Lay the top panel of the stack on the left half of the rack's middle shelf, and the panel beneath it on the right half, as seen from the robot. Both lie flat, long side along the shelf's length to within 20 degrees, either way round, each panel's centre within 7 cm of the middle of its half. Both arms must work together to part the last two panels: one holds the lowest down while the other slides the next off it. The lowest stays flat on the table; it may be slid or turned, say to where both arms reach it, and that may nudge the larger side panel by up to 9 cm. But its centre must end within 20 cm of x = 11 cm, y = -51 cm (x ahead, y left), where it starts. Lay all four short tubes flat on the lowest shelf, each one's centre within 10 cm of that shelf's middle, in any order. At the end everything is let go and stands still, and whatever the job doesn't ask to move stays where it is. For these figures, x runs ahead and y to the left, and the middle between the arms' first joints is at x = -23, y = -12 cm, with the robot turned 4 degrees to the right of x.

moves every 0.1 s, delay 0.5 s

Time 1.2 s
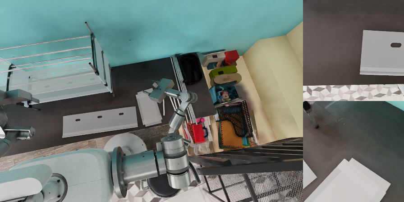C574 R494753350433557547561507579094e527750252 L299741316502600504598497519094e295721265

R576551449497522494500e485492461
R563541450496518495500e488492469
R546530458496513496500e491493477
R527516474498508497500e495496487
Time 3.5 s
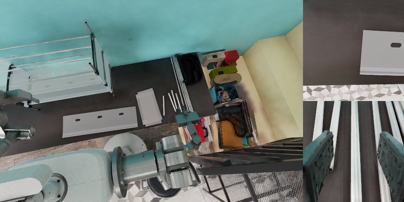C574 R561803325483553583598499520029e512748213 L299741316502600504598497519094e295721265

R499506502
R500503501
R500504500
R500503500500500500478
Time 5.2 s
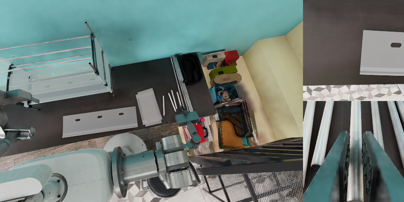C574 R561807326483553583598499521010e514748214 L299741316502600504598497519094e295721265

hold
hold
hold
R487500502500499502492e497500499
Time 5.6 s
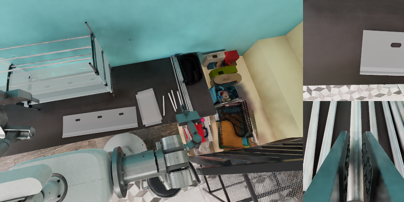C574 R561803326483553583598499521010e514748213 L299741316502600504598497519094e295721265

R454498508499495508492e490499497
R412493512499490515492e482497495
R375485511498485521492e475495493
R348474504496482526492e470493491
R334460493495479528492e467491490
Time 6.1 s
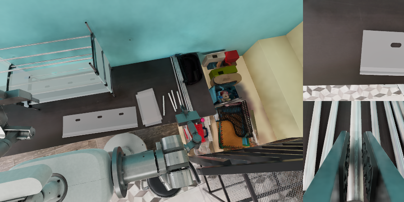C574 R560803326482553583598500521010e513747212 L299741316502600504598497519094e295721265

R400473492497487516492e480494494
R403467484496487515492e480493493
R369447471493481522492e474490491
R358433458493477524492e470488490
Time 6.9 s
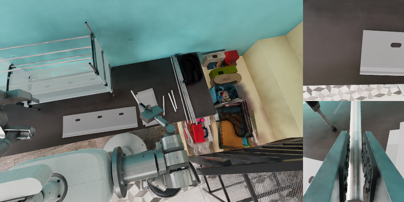C574 R458780321423532555562557553010e494742205 L299741316502600504598497519094e295721265

R497498498
hold
hold
hold
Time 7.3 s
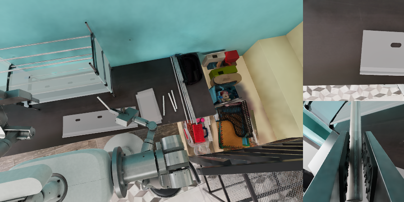C574 R422759306408517535536572559010e486739202 L299741316502600504598497519094e295721265

R494501503500499500492e500502504
R478503511499498499492e499505515
R458506520499496497492e496509528
R439507528499494495492e494511542
R426509532501493492492e493511553
R419513533504493488492e492509561
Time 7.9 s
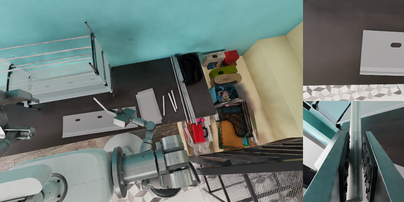C574 R421758306408517534535572559010e485739203 L299741316502600504598497519094e295721265

R420516535508494483492e491505568
R428518539513495480492e492500572
R441520545517497479492e492494574
R457519552521499479492e493488571
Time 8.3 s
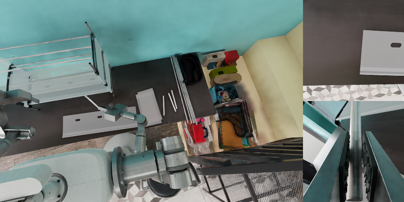C574 R401761315407522528535572560010e483742215 L299741316502600504598497519094e295721265

R472514558523500480492e494484567
R484508560523501483491e496482559
R493502557522501486491e497482548
R499498546518501490491e498485536
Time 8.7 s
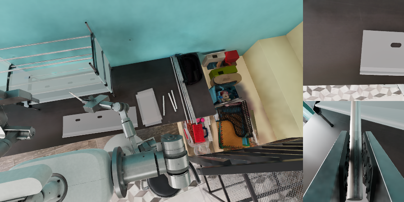C574 R369769329413542525546553571010e480743243 L299741316502600504598497519094e295721265

R501497529511500494491e499490521
R501498512504500497491e499495509
R500499502
hold
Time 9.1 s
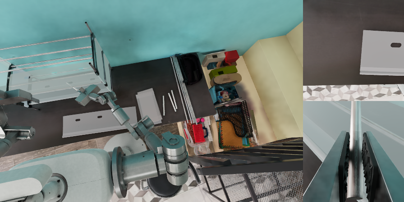C574 R358775352426553541556515582010e477737268 L299741316502600504598497519094e295721265

hold
hold
R500505500
R500508500
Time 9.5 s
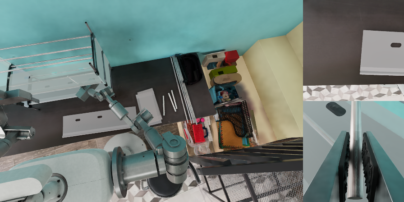C574 R358774362430553549557500582010e477734276 L299741316502600504598497519094e295721265

R500509500
R500507500
R500505500e505500507
R500504500e506499508
R500502501500500500514
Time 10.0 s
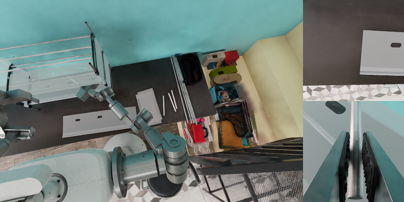C574 R358775362430553549557500582010e477734276 L299741316502600504598497519094e295721265

R500500500500500500511
hold
hold
hold
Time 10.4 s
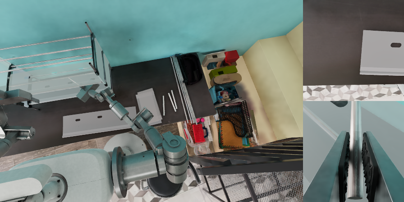C574 R357778362430553548557500582010e478734277 L299741316502600504598497519094e295721265

hold
R502495499
R504489497
R504491498
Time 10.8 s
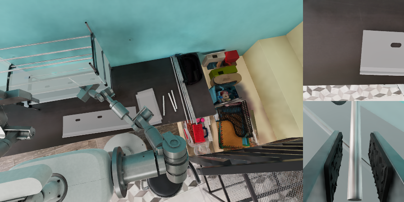C574 R358778362430553548557500582022e478734278 L299741316502600504598497519094e295721265

R506493497500500500507
R507492496500500500507e512505502
R505495497e509503504
R502499500
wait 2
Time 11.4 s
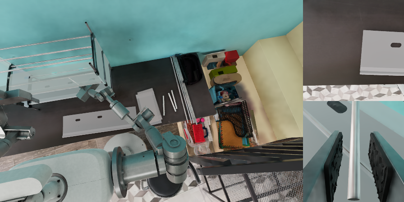C574 R359774361430552549557499582024e479734278 L299741316502600504598497519094e295721265

hold
hold
R500500495500500501500e501503495
R499499483499499504500e503510481
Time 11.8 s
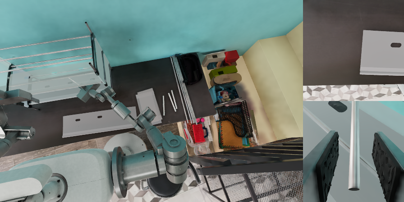C574 R360773360430553548557500582028e482736277 L299741316502600504598497519094e295721265

R500496469499499508500e505518463
R507494461499500511500e508523445
R519493460499503511500e510523431
R535494465500507511500e511520420
R553497473502510509500e513513414
R570502479502513505500e514505412
R581506483502515501500e513497416
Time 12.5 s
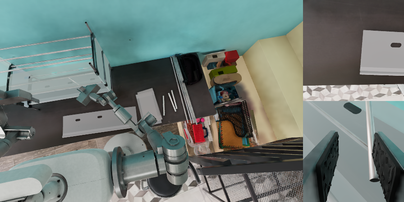C574 R360771352426547548555504583028e484740267 L299741316502600504598497519094e295721265

R584510485502515498500e512491424
R578512486502514496500e510487436
R563510487501511495500e508487452
R539506491500506496500e505491472
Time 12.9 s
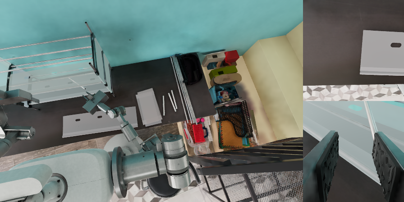C574 R382768339427534559565509576028e489747232 L299741316502600504598497519094e295721265

R516503496e502496489
R504501499
hold
hold
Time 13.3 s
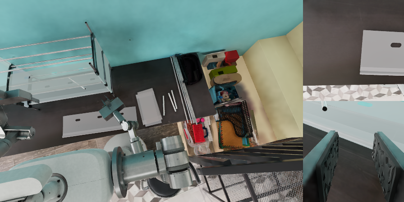C574 R410771334439535572577504563028e494744207 L299741316502600504598497519094e295721265

hold
R513506502499503500500e504500497
R547521504496509501500e510497488
R592539504493517501500e516493476
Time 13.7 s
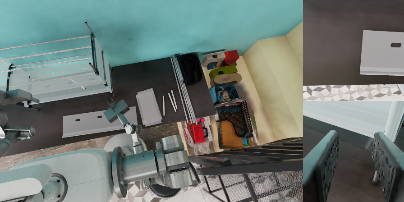C574 R417772332443536574580502561028e495742200 L299741316502600504598497519094e295721265

R632552497491524500500e522489467
R659555485491528498500e526486463
R598532487494517498500e516491478
R599525479495516497500e516489479
R632524468495521494500e521485472
R635520462495521493500e522484473
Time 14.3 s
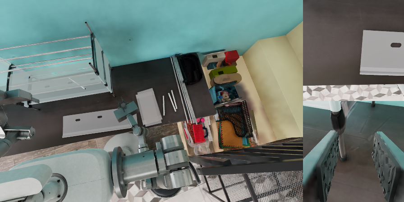C574 R444783334456541580589506545028e499741195 L299741316502600504598497519094e295721265

R583509473498513495500e514489483
R532503488499505498500e505495493
R506500497
hold
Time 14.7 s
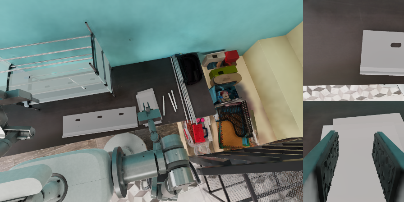C574 R496797327484549585599505516028e507736184 L299741316502600504598497519094e295721265

hold
hold
R500506502
R500512504
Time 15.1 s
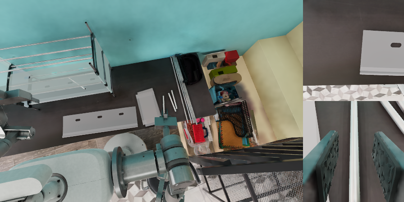C574 R525802318500553585600499500028e513732177 L299741316502600504598497519094e295721265

R500513506
R500512506
R500512506e520506506
R499512505e521505506
R500510505
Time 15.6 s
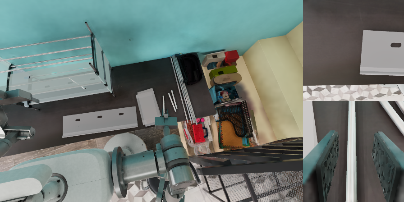C574 R526803318501553585600499500028e514732178 L299741316502600504598497519094e295721265

R500506503
R500503502
R499504501
R499503500500500500472
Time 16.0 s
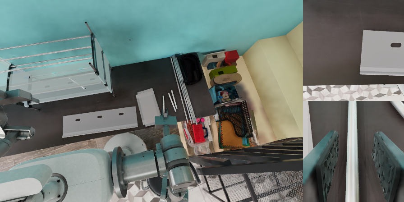C574 R526808321501553585600499500028e520735180 L299741316502600504598497519094e295721265

R500501500500500500472
R500500500500500500490
R500500500500500500491
R500500500501500500491
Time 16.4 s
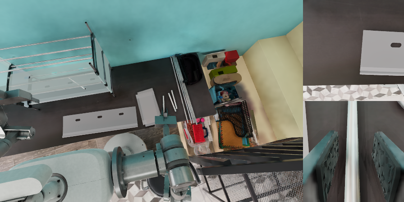C574 R526811322501553585600499500028e524736182 L299741316502600504598497519094e295721265

R500500500500500500491
R500494500e481499498
R499488499
R500486500
R500486500
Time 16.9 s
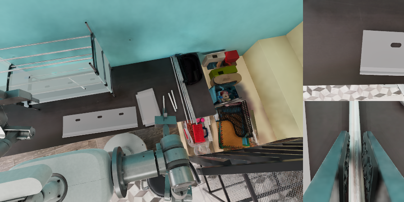C574 R526811322501553585600499500010e525736182 L299741316502600504598497519094e295721265

R500485500
R501486500
R500492501
R500498501
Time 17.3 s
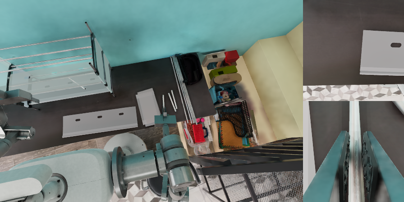C574 R525808323500553585600499500010e520736182 L299741316502600504598497519094e295721265

hold
hold
R476493505501495501491e503500499
R417478511503482502491e495501501
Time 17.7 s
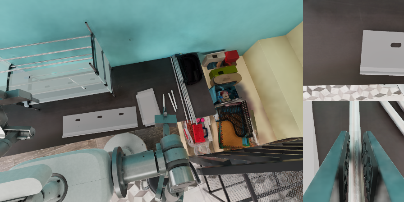C574 R525803322500553585600499500010e513735181 L299741316502600504598497519094e295721265

R355457510505468503491e483501503
R400468505504479502491e487501503
R394458495505477501491e485500503
R358437482508467500491e479500504
R404455486506478501491e485500503
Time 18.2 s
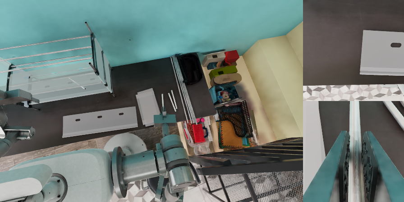C574 R512800323491552585599500511010e511734181 L299741316502600504598497519094e295721265

R433464484505484500491e490500503
R442466483505486499491e492500502
R466480489503492500491e495500501
R494496498
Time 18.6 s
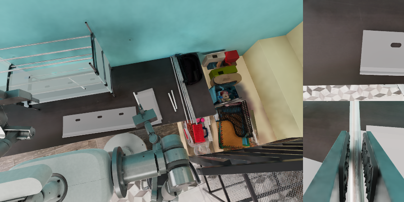C574 R466783322461547579589500545010e506734182 L299741316502600504598497519094e295721265

hold
hold
hold
R495500502e498501503
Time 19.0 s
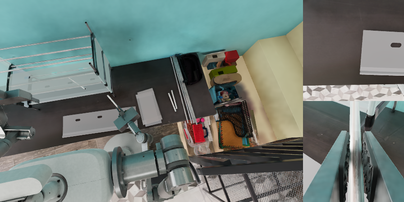C574 R436768315442542570576496565010e500734183 L299741316502600504598497519094e295721265

R482503507498499503492e495506512
R466505513497498505491e492513525
R449505519497496507491e488517536
R435505524496494507492e484519548
R424503526496493507492e482519558
R417501527497491506492e480516566
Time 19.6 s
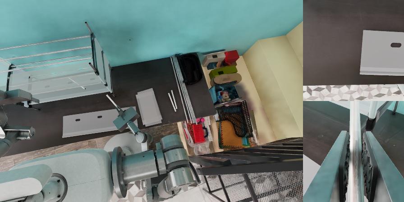C574 R434768316442541570576497565010e499735185 L299741316502600504598497519094e295721265

R415499527497491504492e478511572
R417498526497491501492e477505576
R423499526499491497492e477498578
R433500528500492495492e477491577
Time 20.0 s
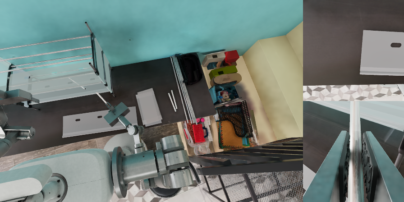C574 R411771324433540563571509570010e493741201 L299741316502600504598497519094e295721265

R445501530501494493492e479485573
R457501533503496492492e480480567
R469500535504497491492e483477559
R480500535504499492492e485476550
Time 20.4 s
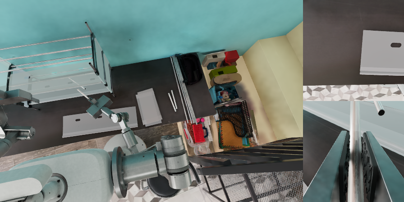C574 R376773334424541551561516577010e484745230 L299741316502600504598497519094e295721265

R489498533504500493492e488479540
R494498526504500494492e492483529
R497498517503501496492e495489517
R500499507e498496507
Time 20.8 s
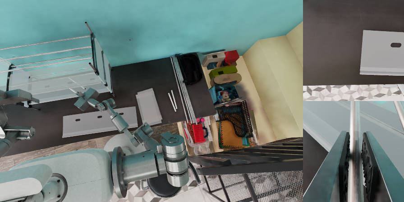C574 R354775346425548546556510582010e475739258 L299741316502600504598497519094e295721265

R500499502
hold
hold
hold
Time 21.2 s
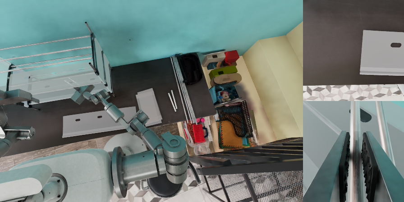C574 R350774357430552548557501582010e471731273 L299741316502600504598497519094e295721265

hold
R500505500
R500508500
R500509500
